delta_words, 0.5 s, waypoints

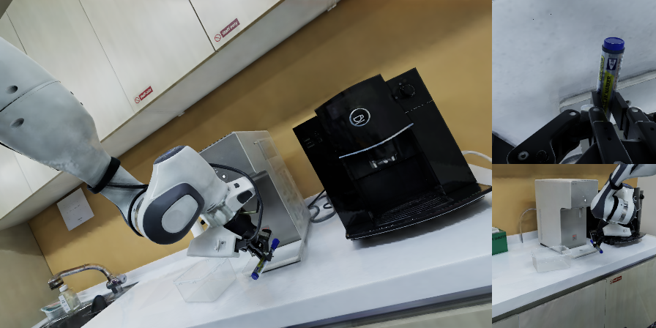R -52 205 606, 18 88 44, -75 -16 64, 18. Camera 273, 2 -3 100, 89 45 0

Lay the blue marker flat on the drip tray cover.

R left 23 down 1 away 47 tipaway 5 cw 42 tipleft 8 close 18
